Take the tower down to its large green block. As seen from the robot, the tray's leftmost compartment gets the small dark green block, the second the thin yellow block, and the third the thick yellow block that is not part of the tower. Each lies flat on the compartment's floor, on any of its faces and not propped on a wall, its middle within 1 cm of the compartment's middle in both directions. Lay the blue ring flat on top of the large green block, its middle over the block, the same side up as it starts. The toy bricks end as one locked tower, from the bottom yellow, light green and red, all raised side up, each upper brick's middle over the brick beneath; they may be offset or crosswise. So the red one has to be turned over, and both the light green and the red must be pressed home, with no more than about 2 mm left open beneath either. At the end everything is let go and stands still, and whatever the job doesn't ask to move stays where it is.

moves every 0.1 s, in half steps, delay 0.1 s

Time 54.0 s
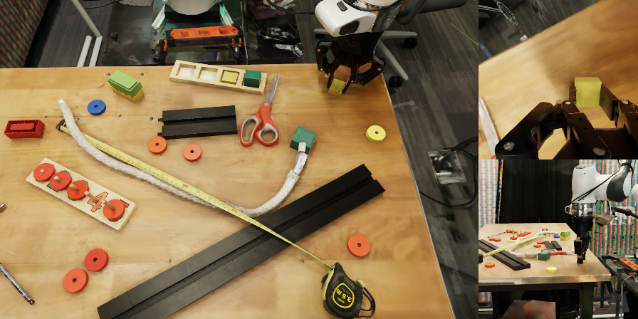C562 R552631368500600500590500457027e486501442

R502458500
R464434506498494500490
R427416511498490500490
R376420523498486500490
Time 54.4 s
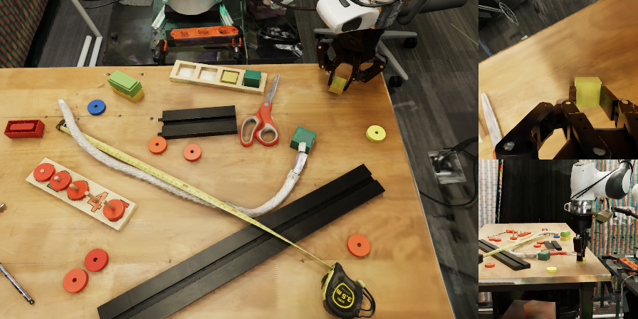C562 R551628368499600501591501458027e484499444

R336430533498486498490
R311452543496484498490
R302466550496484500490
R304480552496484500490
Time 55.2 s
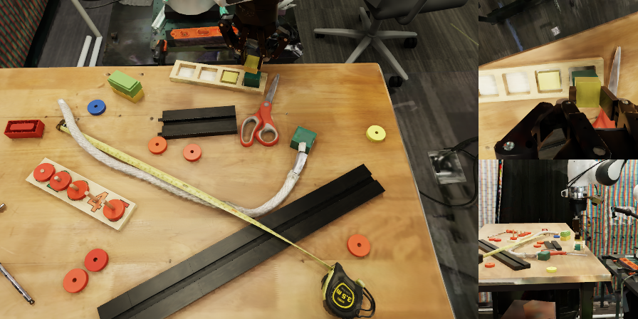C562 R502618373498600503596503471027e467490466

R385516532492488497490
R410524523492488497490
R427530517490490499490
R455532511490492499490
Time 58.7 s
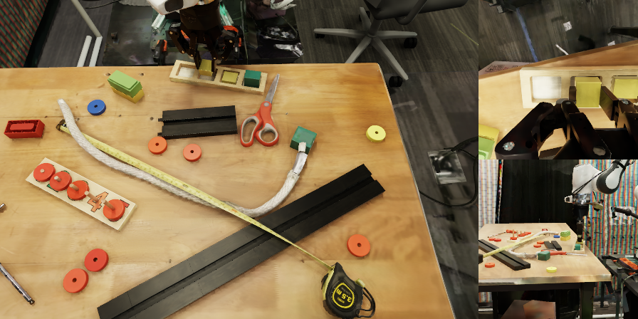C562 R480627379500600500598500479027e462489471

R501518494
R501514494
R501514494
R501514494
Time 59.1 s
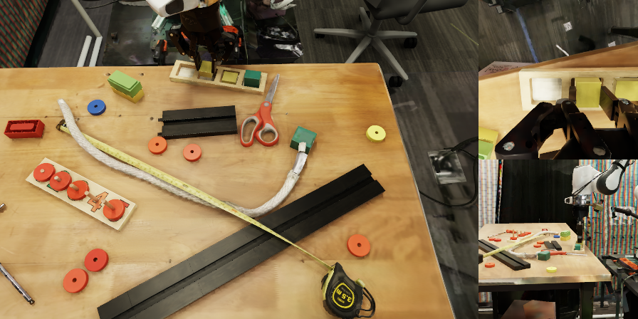C562 R480628379500600500598500479027e462489470

R501514494
R502514496
R502510498
hold
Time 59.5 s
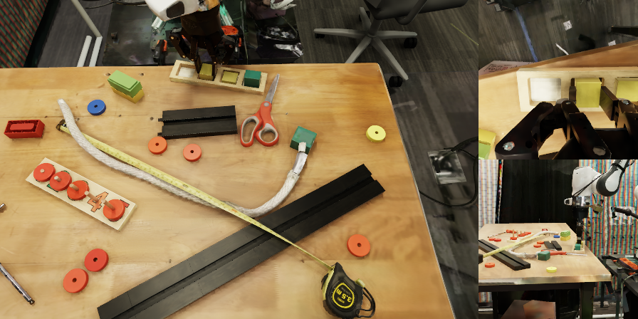C562 R480630379500600499598500479027e462489469

R502494498
R502494498
R502494498
R502494498500500500514
R502494498500500500513
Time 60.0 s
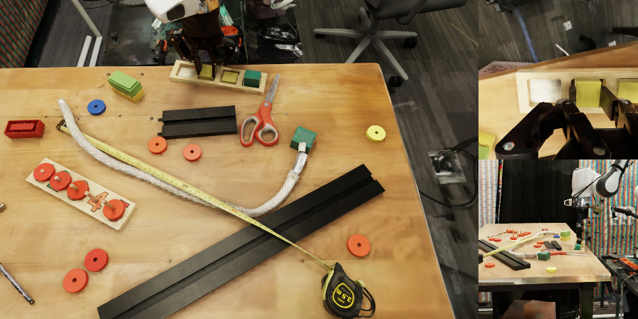C562 R480630379500600499598500479027e462489468

R502494500500500500513
R500496502500500500506
R500496502
R500498504
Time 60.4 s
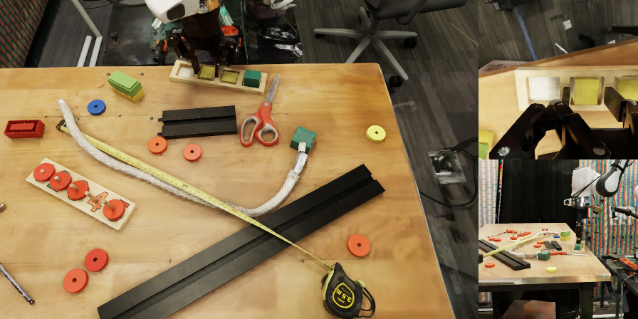C562 R480630378500600499598500479040e462489468

R500498504
R500498504
R500498504
R500498504
R500498504
R498474504
R496452502
R454430487502506500500
R413416471500510500500
R358428452500512500523
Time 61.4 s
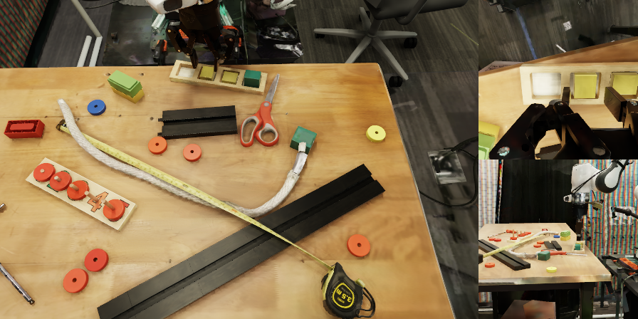C562 R479624378500600500597500478040e461489472

R323446441500512502523
R303472436500510504520
R298494432502508504511
R308516431503508506500
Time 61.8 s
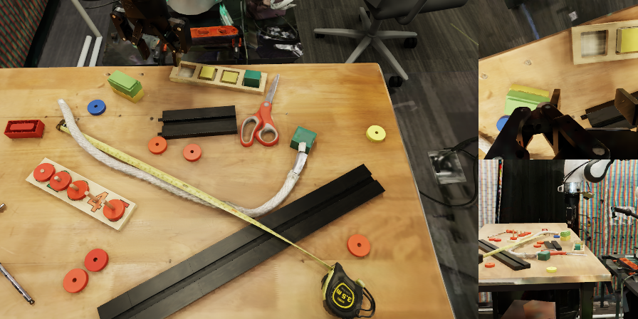C562 R456614370502600498595497469062e457489475

R316534430505506506500
R345550435507506505500
R369560439506504503500
R408564449504504504500
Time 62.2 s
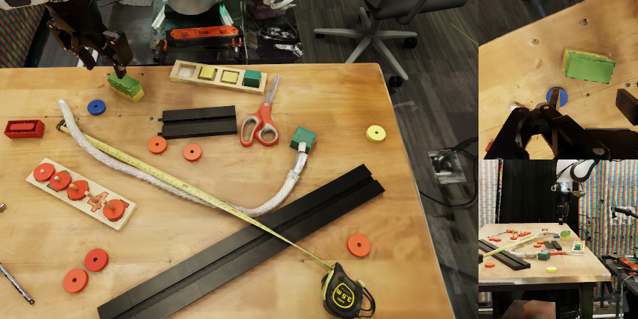C562 R431616363501600498593498464064e456490465

R435566458
R461552468
R474536477
R478520482
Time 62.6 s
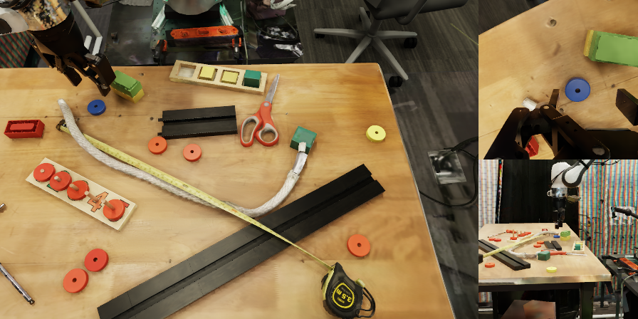C562 R423623360501600500592499461064e455492454

R480512484
R482510486
R482512486
R485512489
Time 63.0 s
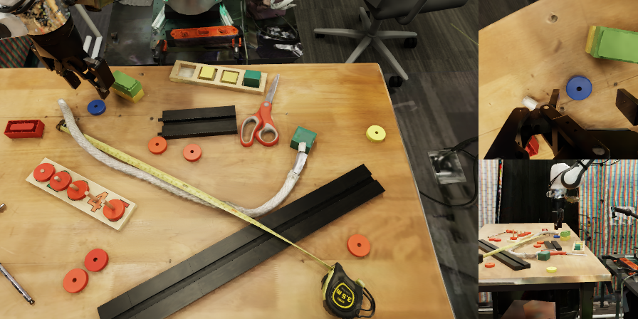C562 R422623359501600500592499462064e455493453

R489512493
R493508495
R500502496
hold
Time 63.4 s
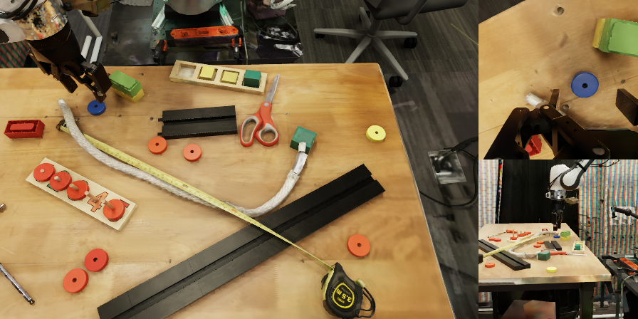C562 R420625358500600500593500463064e455493451

R504496500
R504496502
R504498502
R504498504
R502498504
R500498504
R500498504
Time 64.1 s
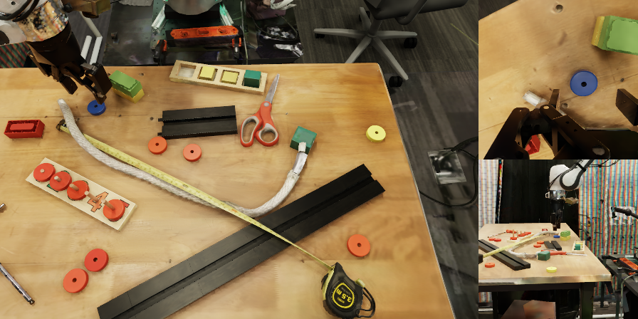C562 R420625357500600499593500463064e455494450

R502498504
R502498504
R502498504
R502498504
R502498504
R502498504
R502498504
R502500504
R502500504
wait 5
R500510498
R500522496
R500522496
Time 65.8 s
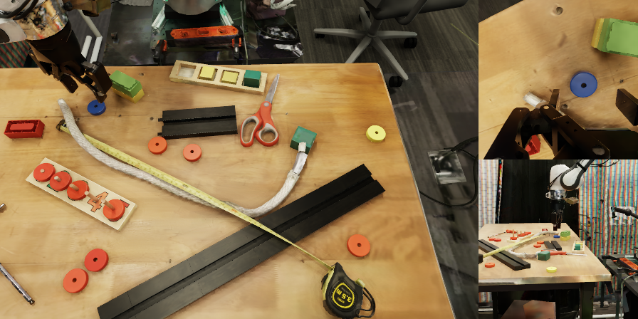C562 R421625358500600499593500463064e455493451

R497528494
R493532491
R493536489
R491530489
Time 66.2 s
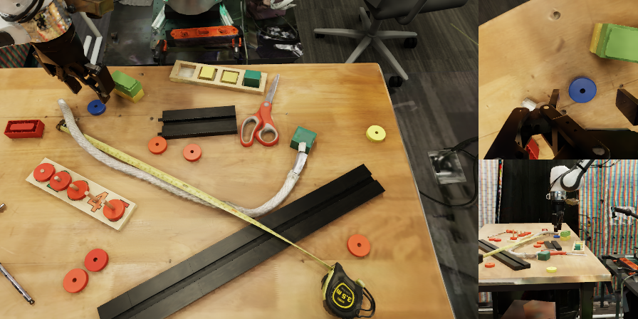C562 R422627359501600500593499462064e455494450

R491530489
R491530491
R491532491
R491532491
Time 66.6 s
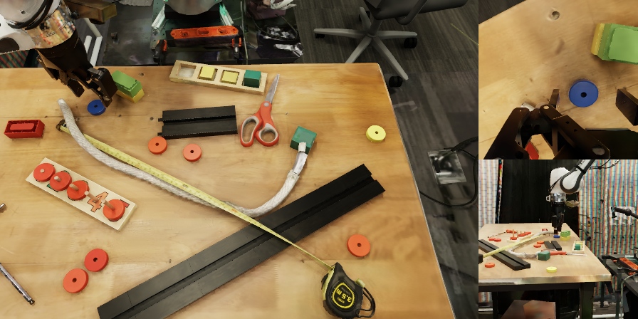C562 R422629359501600500592500461064e455494449

R491526491
R491520491
R491516489
R491514489
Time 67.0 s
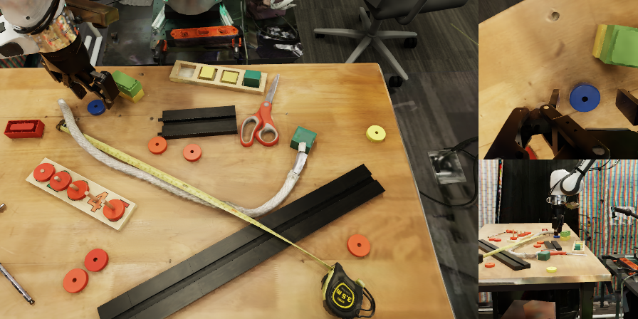C562 R422631359501600501592500461064e455495447

R491512489
R491512489
R491512491
R493510493
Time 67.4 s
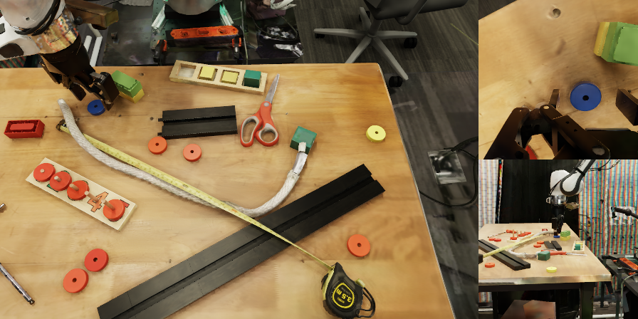C562 R421632358500600500592500462064e455495446

R495506494
R497500494
R499496494
R500494496
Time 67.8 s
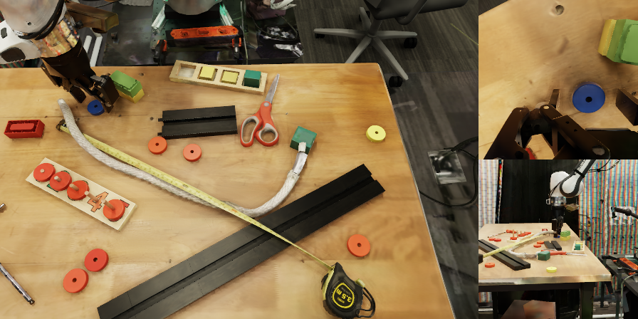C562 R421634358500600500593500463064e455496445

R500496498
hold
hold
hold
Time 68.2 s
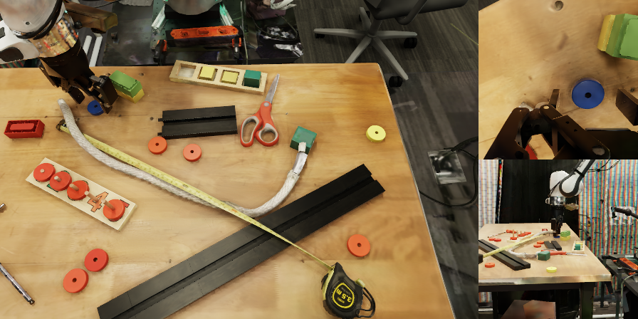C562 R420633357500600499593500463064e455496445

hold
hold
hold
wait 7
R500498500500500500460
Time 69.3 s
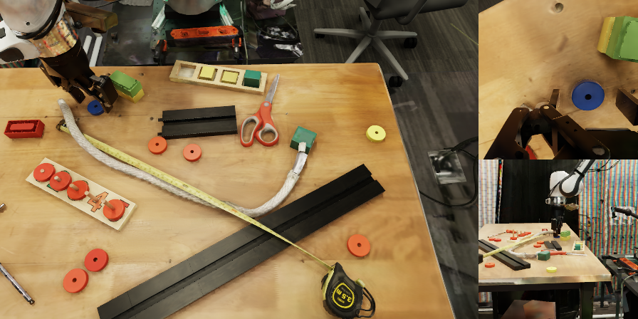C562 R421633358500600500593500463064e455496445

R500498500500500500460
R500500500500500500460
R500500500500500500460
R500500500500500500460
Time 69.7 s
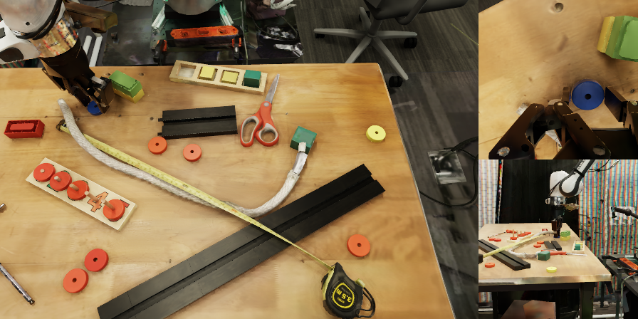C562 R421633357500600500593500463038e455496445

R500500500500500500465
R500500500500500500465
R500500500500500500465
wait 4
R500476500
R502454500
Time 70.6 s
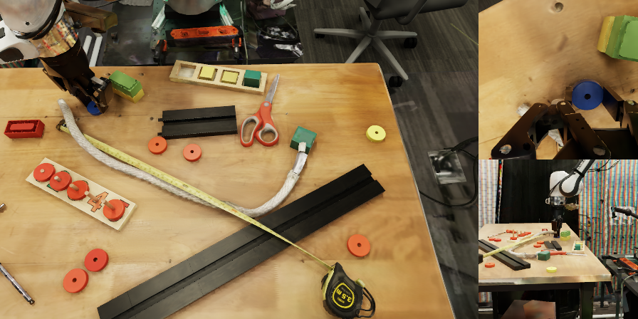C562 R421633357500600500593500463036e455495446

R539424492
R577400486
R631404479
R668416473
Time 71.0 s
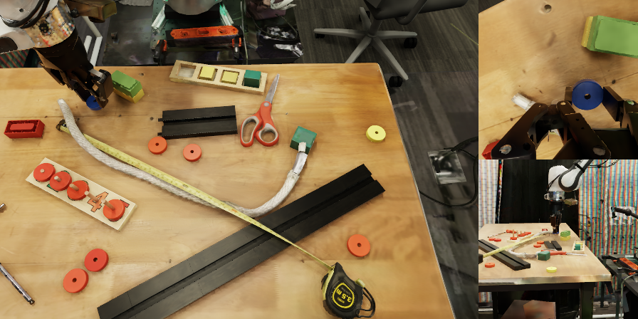C562 R426625355501600500593499463036e456494450

R686440471
R690458469500500504490
R686474467
R681482466501500506490
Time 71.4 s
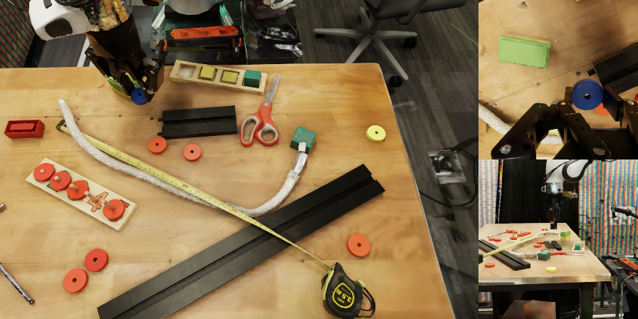C562 R455615350502600499593498464036e461492455

R677490462501500506490
R674498456501500506490
R666506453501500506490
R660512452501502506490
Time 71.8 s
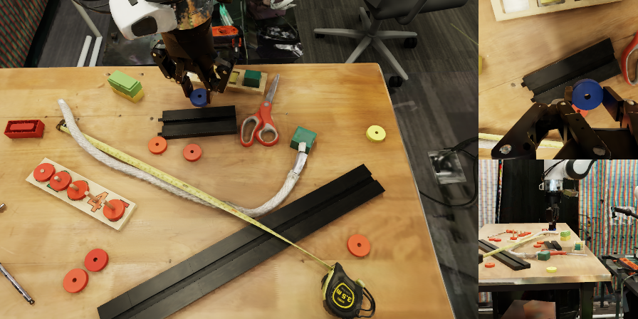C562 R483612346502600499594497466036e466493453

R648518453501502506490
R640522454501502506490
R626524457501502506490
R616526458501502506490
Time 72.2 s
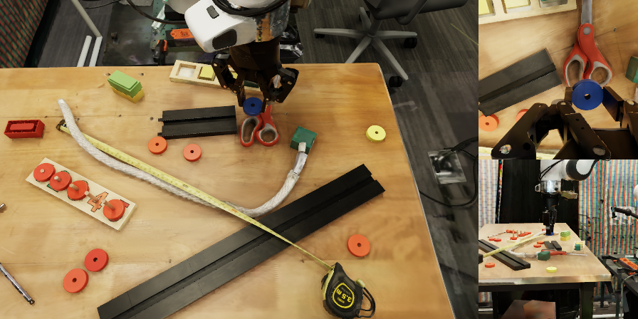C562 R507613341502600499594497466036e472496445

R603528461501502506490
R595530462501502506490
R577536466501502506490
R565540469499502506490
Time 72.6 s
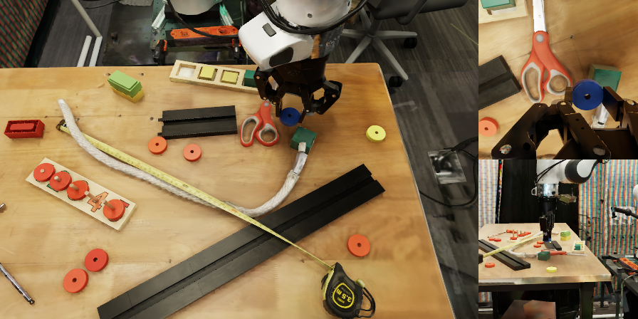C562 R523616337502600500594498467036e478501438

R542546476499502506490
R524548481499502506490
R513540485497502506490
R507532485496502504490
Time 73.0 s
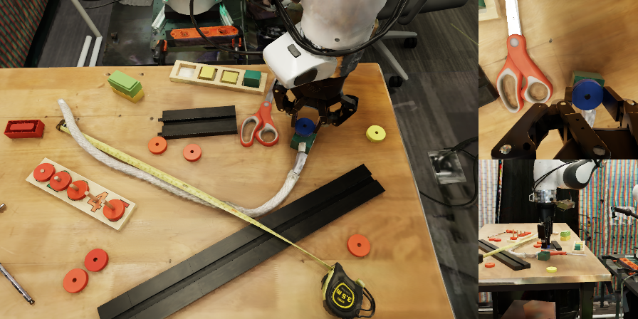C562 R529621336502600501594499467036e482504433

R507520485494502503490
R507512485494502503490
R507508485492502503490
R507506485492502503490
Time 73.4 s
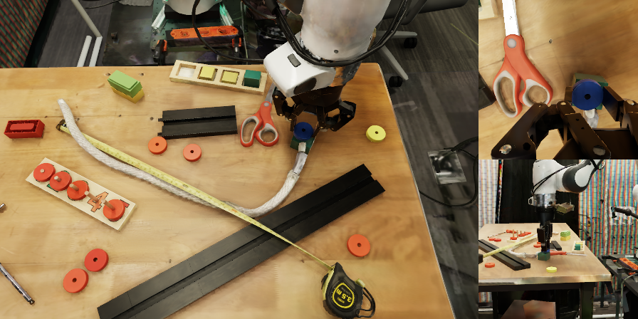C562 R529625336501600503594500466036e483506432

R507506487492502503490
R507506487494500503490
R505506491
R503506494
R502504496
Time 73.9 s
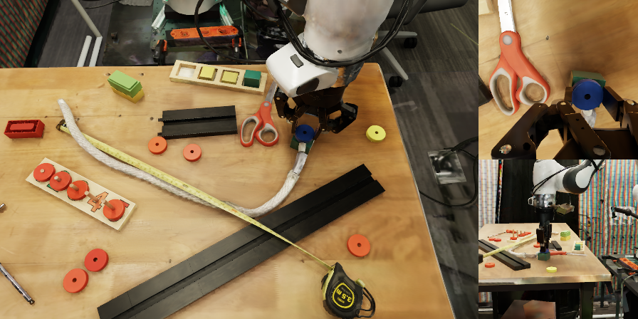C562 R530625334500600500594500466036e483506431

hold
hold
hold
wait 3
R498498500500500500522
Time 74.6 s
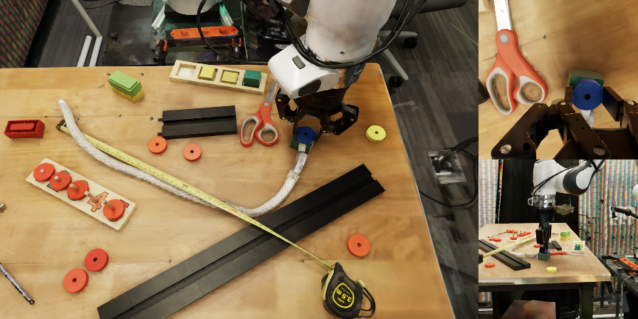C562 R530626334500600500594500466036e483507431

R498498500500500500522
R498498500500500500522
R498498500500500500515
R500498502500500500506
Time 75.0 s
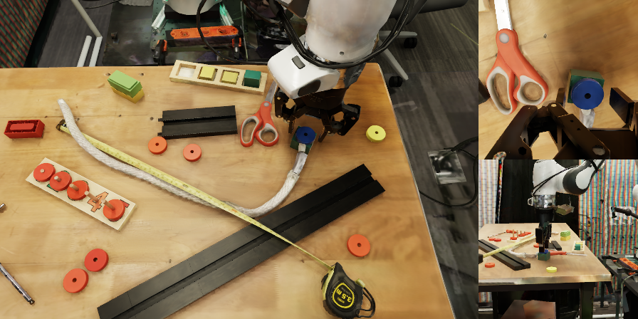C562 R530626334500600500594500466055e483507431

R500498502
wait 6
R498482502500498500500
R496466502500496500500
R463450516500478500500
R431442529502462502500
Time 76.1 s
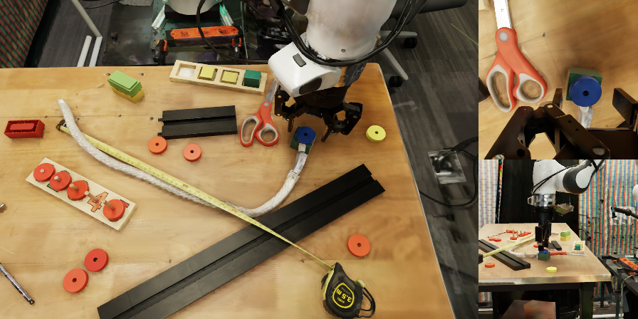C562 R530624333500600499594499467057e483506432

R380444550502444502507
R342452570504436502507
R318464585504430502500
R312472593502428502500
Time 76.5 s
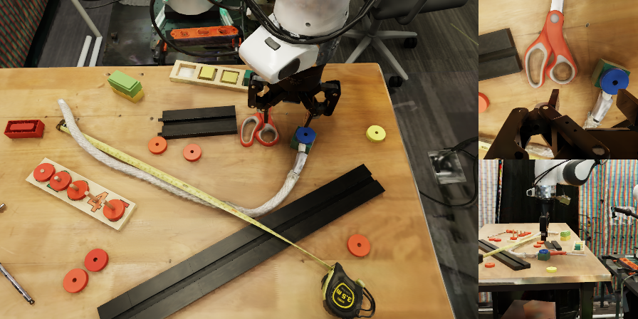C562 R516616336499600499600500491065e477500438

R317480597502428500500
R323486596500428498500
R329492594500428496500
R332496589498428496500
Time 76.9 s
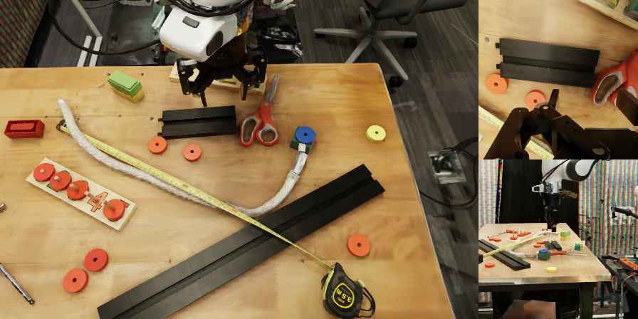C562 R487613346498600501597502525064e467494450

R334500587498428496500
R336504583498428496500
R343508578496430496500
R352510571496432498500
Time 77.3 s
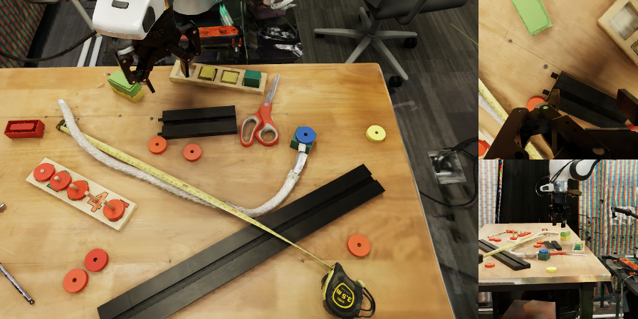C562 R461613357499600502583500556064e461491461

R375514561496438498500
R397518553496444498500
R427522537496454500500
R450524527496462500500
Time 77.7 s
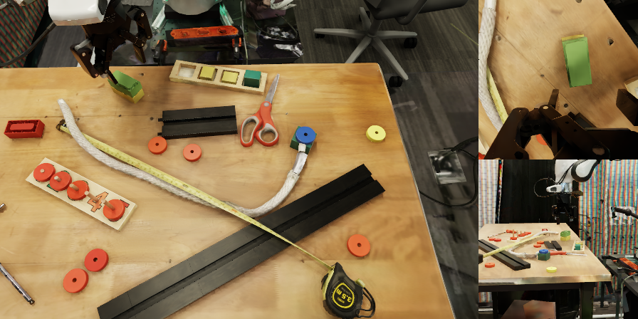C562 R441615365500600501564499577064e457490466

R476518517496474500500
R489512509496482500500
R494506505496488500500
R494504505496492500500
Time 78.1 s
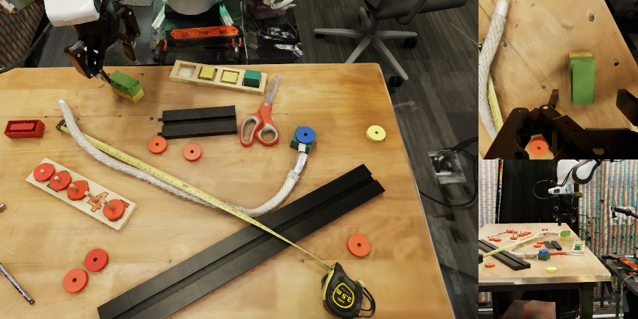C562 R437618367500600501555499583064e456490467

R494504505496494500500
R494504505496494500500
R494502505
R496500504
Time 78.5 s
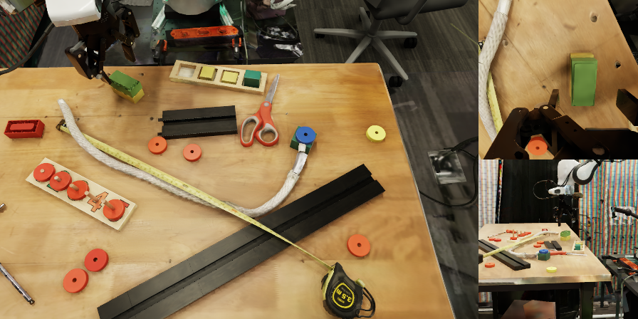C562 R437618367500600500553500585064e456490467

hold
R502496502
R504496500
hold
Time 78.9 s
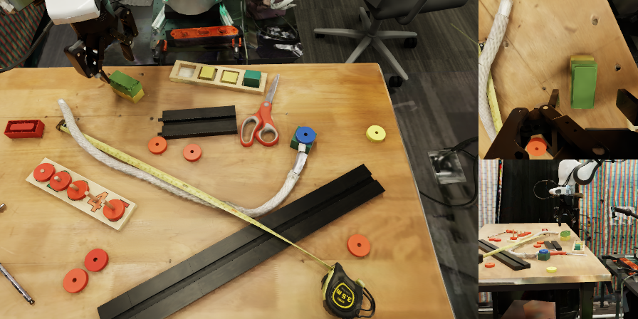C562 R436618368500600499552501585064e456490467

hold
hold
hold
hold
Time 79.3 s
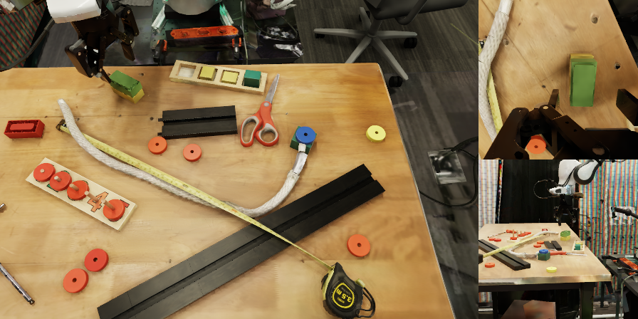C562 R437618368500600499552501586064e456490468

hold
R498514498
R498524498
R498524496
R497528494
R499530492
R499530492
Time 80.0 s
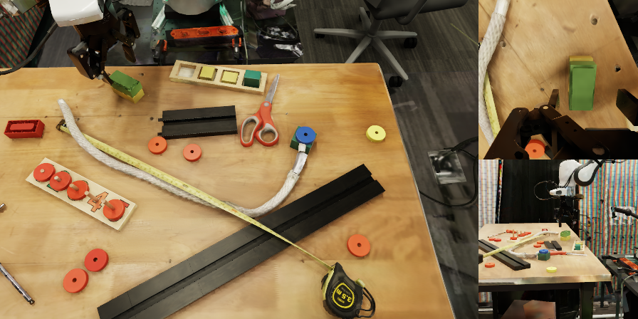C562 R437620368500600499552501585064e456490467

R499526492
R499524494
R501524494
R501526494
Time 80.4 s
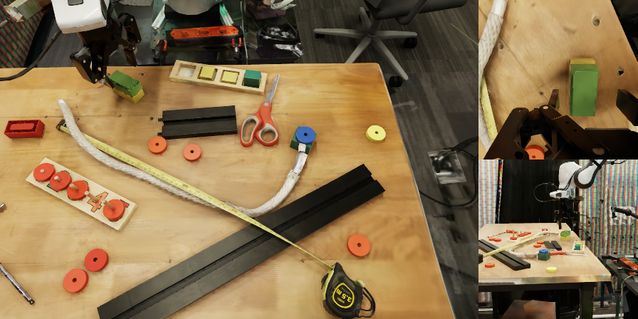C562 R436622368499600499552501585064e457490465

R501526494
R501522494
R501516492
R503512492
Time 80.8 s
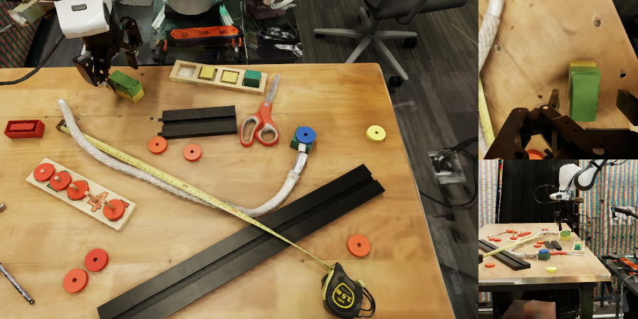C562 R436625369499600499552501586064e457490463

R503510492
R503508492
R503508492
R503508494
R501506494
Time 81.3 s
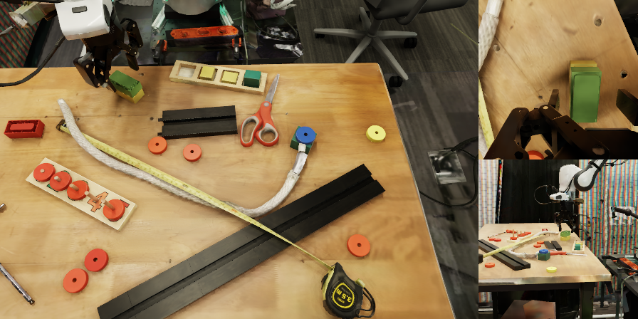C562 R436626369499600499552501585064e457490463

R501502494
R499500494
R499498494
R500496496
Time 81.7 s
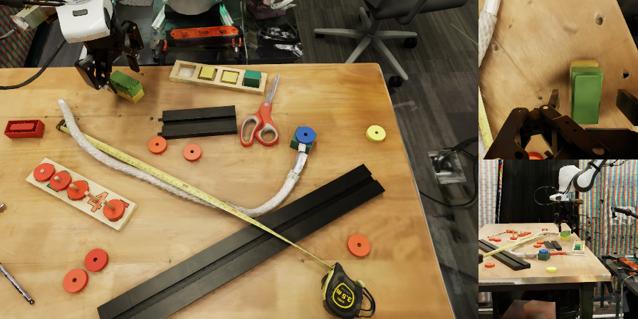C562 R437627368500600499552501585064e457491461

hold
hold
hold
hold
